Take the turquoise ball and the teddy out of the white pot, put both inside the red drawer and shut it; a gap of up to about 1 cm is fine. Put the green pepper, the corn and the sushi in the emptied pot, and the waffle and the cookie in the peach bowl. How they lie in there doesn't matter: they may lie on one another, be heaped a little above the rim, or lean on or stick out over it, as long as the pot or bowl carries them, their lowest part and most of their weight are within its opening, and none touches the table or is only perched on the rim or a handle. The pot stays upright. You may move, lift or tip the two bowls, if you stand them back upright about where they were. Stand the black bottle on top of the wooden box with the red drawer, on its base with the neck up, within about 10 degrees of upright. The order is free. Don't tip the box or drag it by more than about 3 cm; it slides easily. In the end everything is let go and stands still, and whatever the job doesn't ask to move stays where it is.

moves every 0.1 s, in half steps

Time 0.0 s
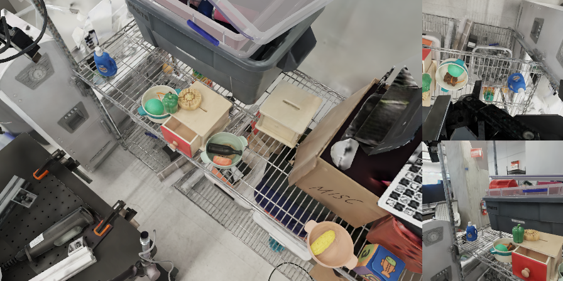C563 R398624364499598522411489544088e348537243

R516522493500500500460
R535542486500502498460
R570580478502504496461
R598608472505504492471
R618630468505506490482
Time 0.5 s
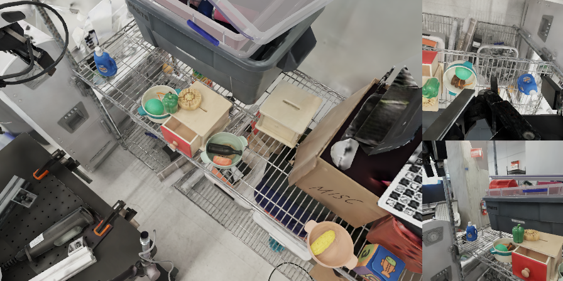C563 R407635361501597523412490546051e350537246

R624638468505508488491
R624640468503508488500
R624638470503508486500
R630636478505508486500
R637636487505508486500
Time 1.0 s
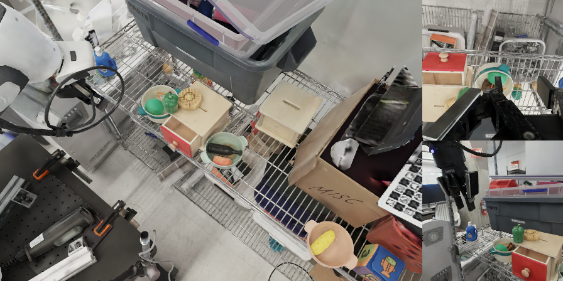C563 R430661354510596526415494553046e362537260

R637638487505508488500
R635640485505508488500
R635638485505508488500
R635638487505508488500
R623624492505506490500
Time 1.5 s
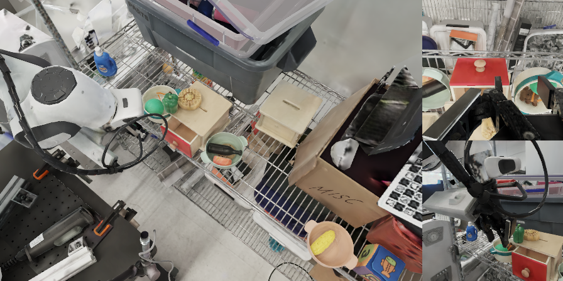C563 R452686347518595527419499558046e380545278

R610612497505504492500
R582586499504502494500
R560562500
R536534506
R521512511
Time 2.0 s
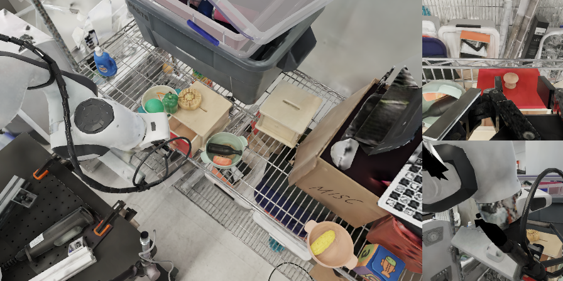C563 R464701344520594527420500560046e396555283

R513498513
R511494513
R511494511
R510496507
R508500503
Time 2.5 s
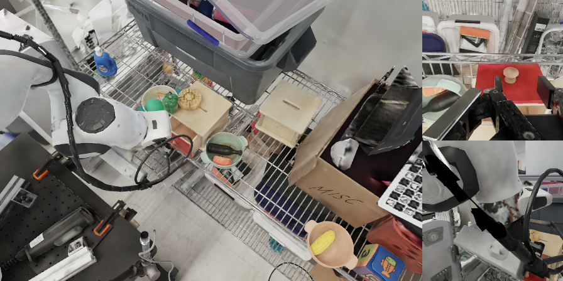C563 R465700346521593529419500559046e397556283

R504502500
hold
hold
hold
hold
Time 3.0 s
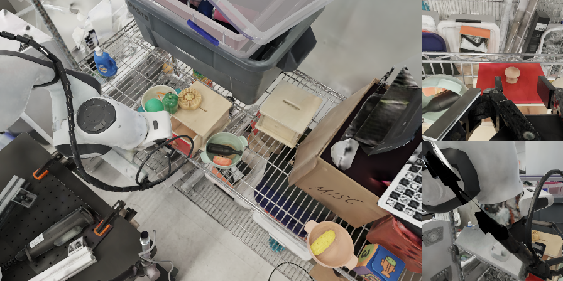C563 R465701346521593529419500559046e398557284

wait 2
R511522511
R523544520500502500500
R524562526
R524574526
R515572519
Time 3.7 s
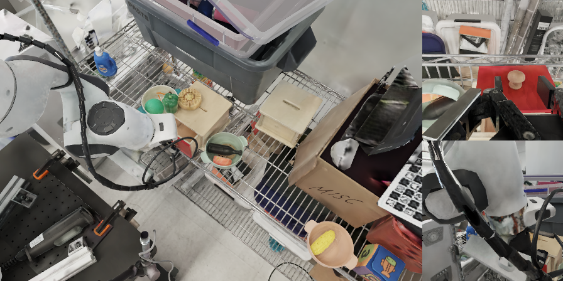C563 R468708348521593528420500560046e402562287

R507562512
R505540508
R506520504
R506506504
R504498504
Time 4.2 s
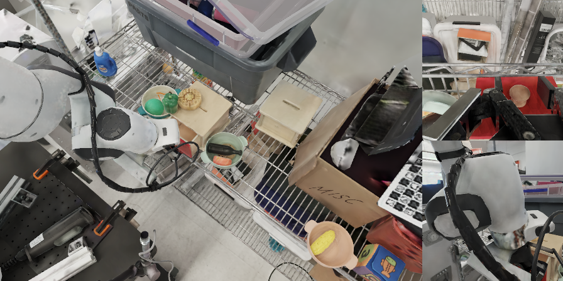C563 R468715349521594528421500561046e407567289

R502496502
hold
R500498500500498500460
R500498500500498500460
R500498500500498500460
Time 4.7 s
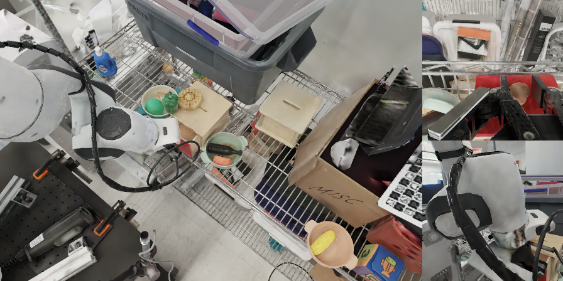C563 R469714350521593529420500560028e407567289

R500500500498500500468
R498500500500500500477
R498500500500500500477
R498500500500500500477
hold
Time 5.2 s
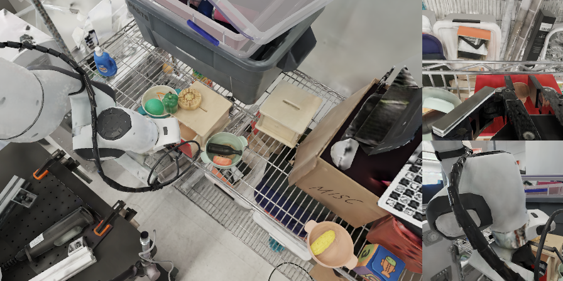C563 R469714350521593529420500560024e407567288

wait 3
R487500485
R474500470
R463498453
R456498443
R457496445
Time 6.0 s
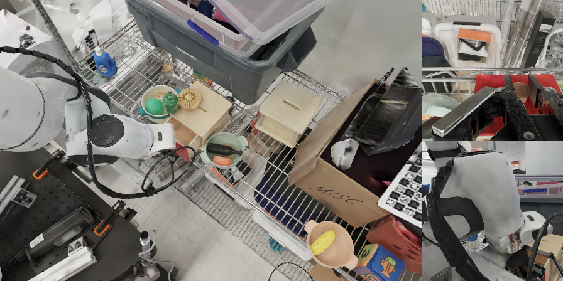C563 R466715346522593530420500560024e409567285

R463496449
R474496464
R482496475
R487496481
R489496483
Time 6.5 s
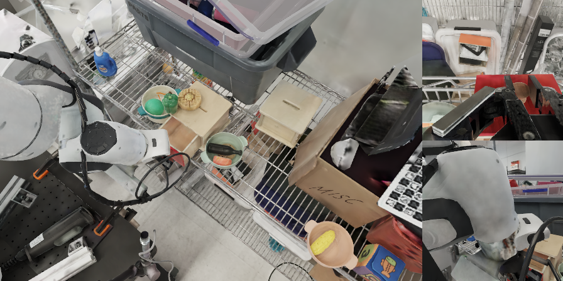C563 R463715342522593529420500560024e410566281

R489496485
R491496487
R495496492498500502519
R496496496498500502519
R498496498498500502519
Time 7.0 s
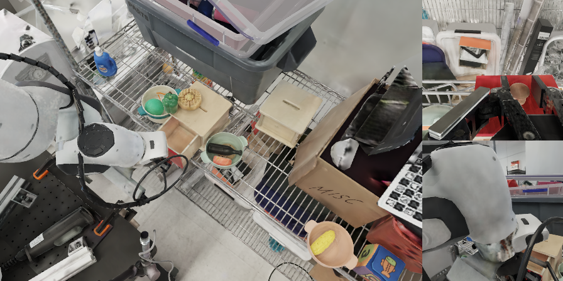C563 R462714340522593529420500560037e409565281

R502496500498500502510
hold
hold
R502500504
R502502506
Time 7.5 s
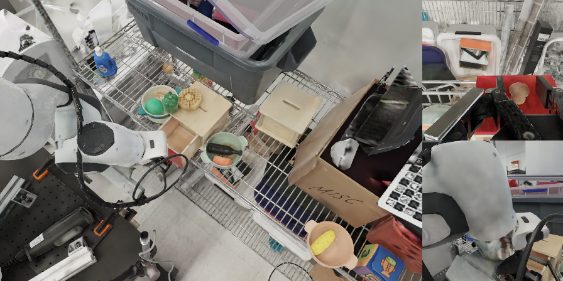C563 R461714340521594528420500560042e408564281

R504502504
R504504504
R506502502
R504502502
R504504502
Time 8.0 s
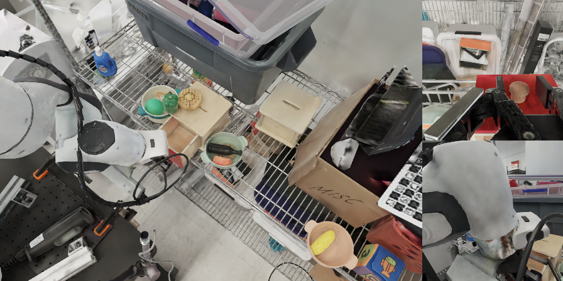C563 R462713340521594528420500560042e408564282

R502504502
R500504502
R500504500
R500504500
R500504500
R500504500
R500504502
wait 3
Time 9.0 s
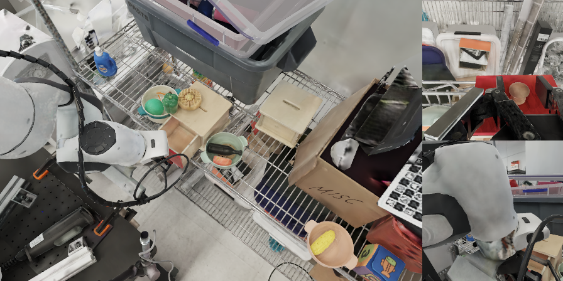C563 R462714341521594528420500560042e407563282

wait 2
R487474485
R474450470
R458420473500502498521
R443394476498504500521
R432392496496506500518
R425400513496508502508
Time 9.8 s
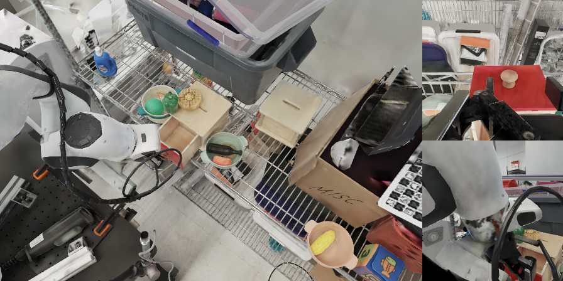C563 R458704340522594527421501561064e399556281

R424416525496508502500
R428432529496510502500
R440446532496510504500
R449454537494510504500
R453458545494510504500
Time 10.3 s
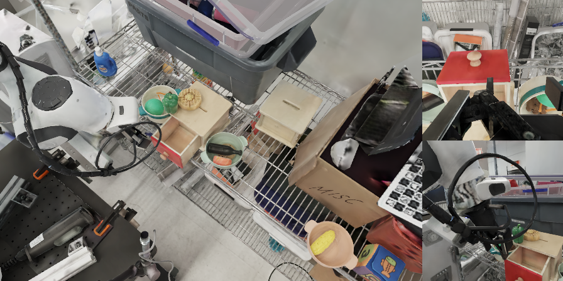C563 R448693350523594524423502564064e379549288

R455460551494512504500
R451462569494514504500
R448462583492516503500
R455468611490518503500
R461478634488520503500
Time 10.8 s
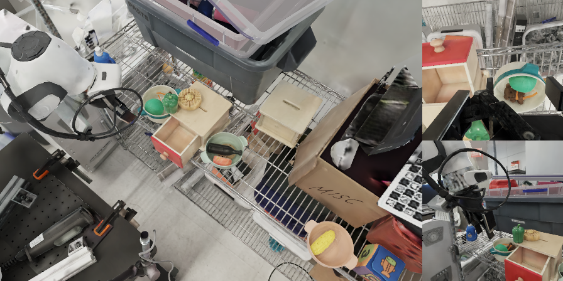C563 R437685368522596520428502570064e366549293

R500504646484522501500
R538530649482524499500
R590562624480522497500
R624588602480522495500
R632602569484520497500
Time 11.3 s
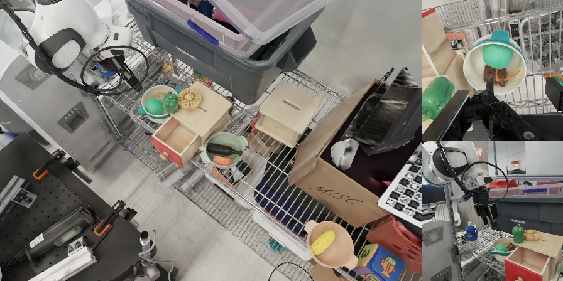C563 R443688392523597510437507577064e363562310

R625606546488518499500
R592592526492514501500
R563572516494510502500
R531544510498508504500
R514524507500506504500
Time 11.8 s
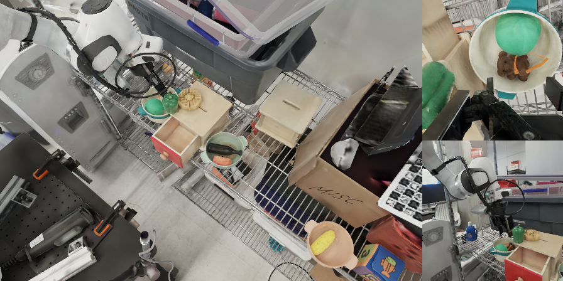C563 R458702396525597505440511580064e371578321

R504510504500506504500
R502504500500506504500
R502506496500506504500
R503508492498506504500
R503508492498504504500
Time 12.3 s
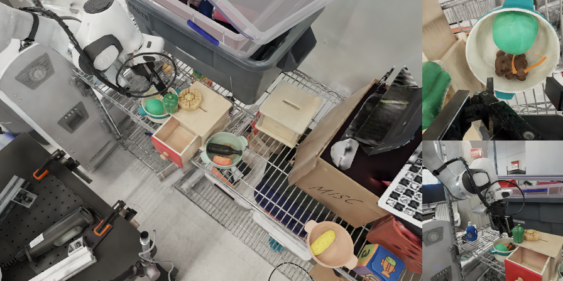C563 R458702397524597505442511580064e372578321

R502506494
R502502498
hold
hold
hold
